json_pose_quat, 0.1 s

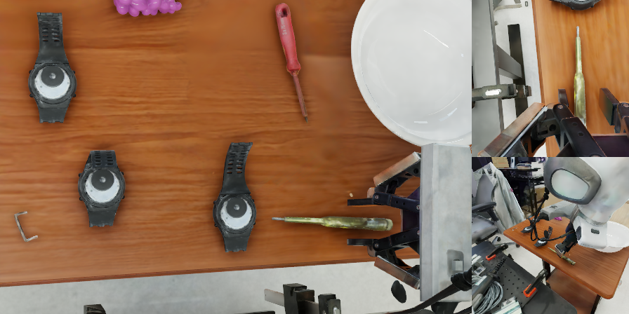R 453 -134 37, 1 42 -91, 100 -6 -1, 39. Camera 445 198 719, 11 -27 -96, -3 -96 27
{"arm": {"position": [0.453, -0.134, 0.037], "rotation": [0.150, -0.712, -0.669, -0.151], "gripper": 0.039}}

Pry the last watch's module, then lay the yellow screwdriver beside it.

{"arm": {"position": [0.455, -0.110, 0.102], "rotation": [0.090, -0.728, -0.673, -0.094], "gripper": 0.060}}
